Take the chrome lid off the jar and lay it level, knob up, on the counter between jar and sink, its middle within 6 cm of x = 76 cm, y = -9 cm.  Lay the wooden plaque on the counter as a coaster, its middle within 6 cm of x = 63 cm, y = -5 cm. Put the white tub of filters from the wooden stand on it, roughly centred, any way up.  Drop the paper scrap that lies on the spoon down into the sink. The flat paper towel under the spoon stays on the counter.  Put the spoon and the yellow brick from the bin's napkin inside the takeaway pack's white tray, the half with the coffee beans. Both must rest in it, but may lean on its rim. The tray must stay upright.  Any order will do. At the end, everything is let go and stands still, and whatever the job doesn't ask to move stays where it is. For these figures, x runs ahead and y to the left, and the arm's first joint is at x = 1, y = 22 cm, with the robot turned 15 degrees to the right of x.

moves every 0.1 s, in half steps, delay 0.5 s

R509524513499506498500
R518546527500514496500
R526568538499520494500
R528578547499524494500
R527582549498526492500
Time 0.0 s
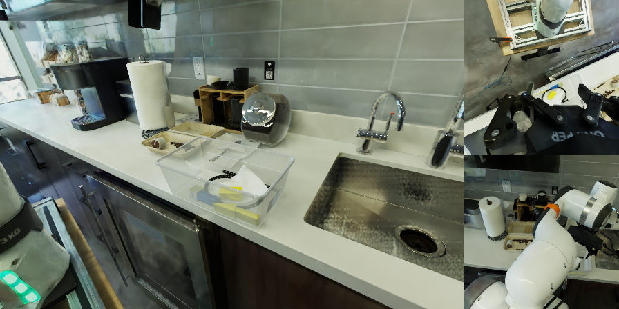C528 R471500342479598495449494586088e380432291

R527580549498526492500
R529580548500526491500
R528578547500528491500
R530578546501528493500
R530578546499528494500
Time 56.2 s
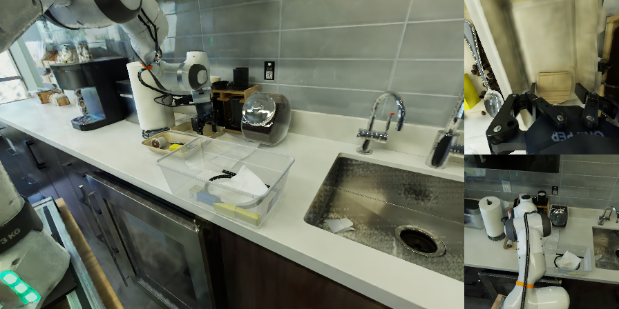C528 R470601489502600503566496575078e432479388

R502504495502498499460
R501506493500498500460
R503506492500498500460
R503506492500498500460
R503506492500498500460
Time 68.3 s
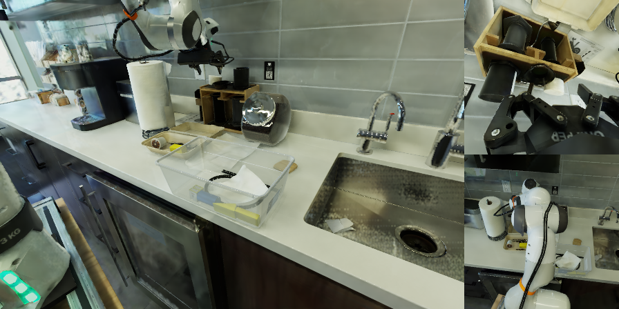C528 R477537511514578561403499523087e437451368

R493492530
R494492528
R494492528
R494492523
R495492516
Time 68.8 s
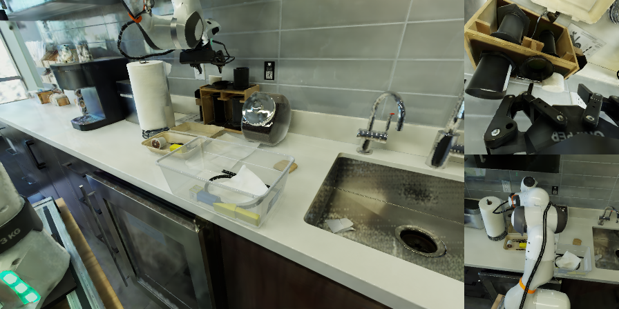C528 R477537517514578561403499523086e438455372

R495494512
R496494509
R495494507
R494492505
R494492505
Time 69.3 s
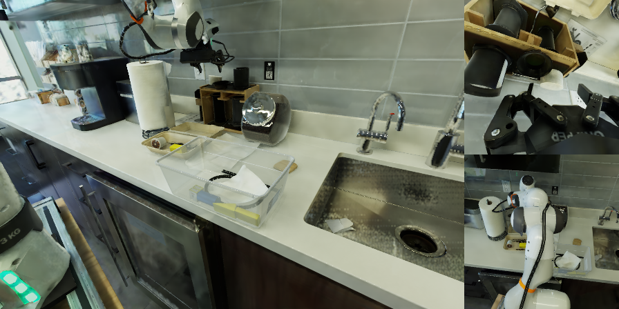C528 R477537520513578561402499522086e438458374

R496494504
hold
hold
R504502498
R501502497
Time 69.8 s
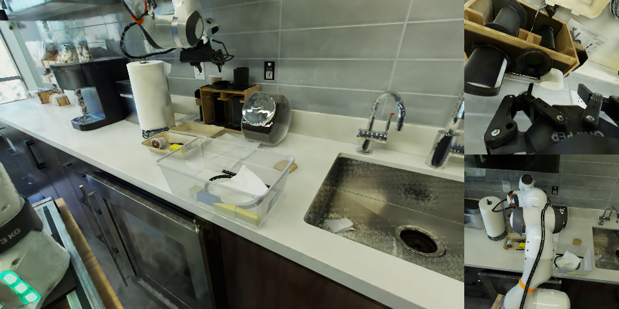C528 R477536521514579560403500523086e437458375

R499502498
hold
hold
R506514521496496502500
R513528540494492501500
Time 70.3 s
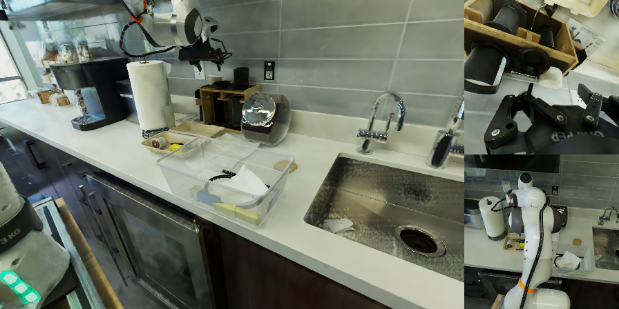C528 R476536522515579559403500524086e436459376

R513526545494492501500
R513530554496492502500
R510530555498492501500
R510528555500494500500
R507522550500494500500
R504520545
R505516538
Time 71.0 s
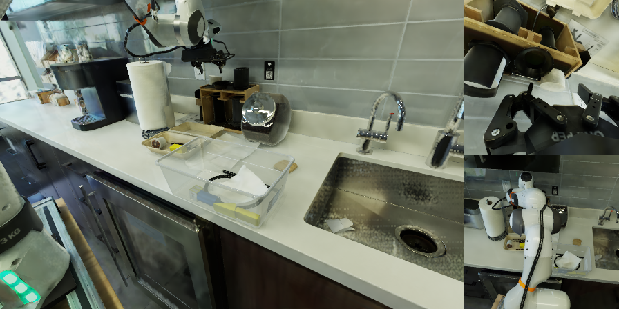C528 R478539524513582556403500523086e437463378

R505512533
R505510529
R504510527
R504510525
R502508521
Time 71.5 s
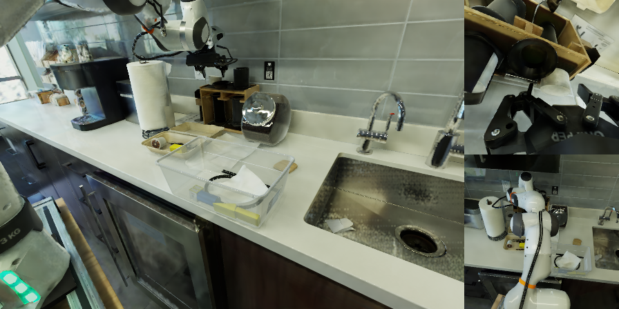C528 R479544530512583555402500522086e438473384

R501504515
R501502511
R500498509
R501498506
R500498504
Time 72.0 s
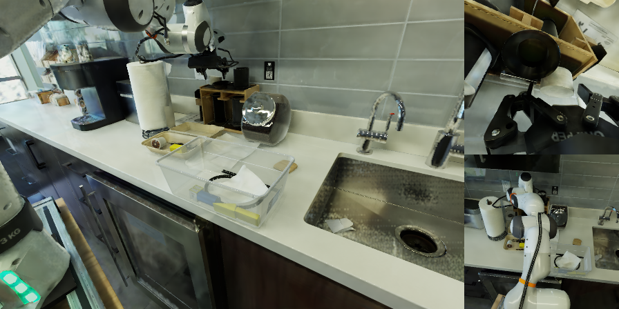C528 R480547534512583555402499522086e438481386

R500498504
hold
hold
hold
hold
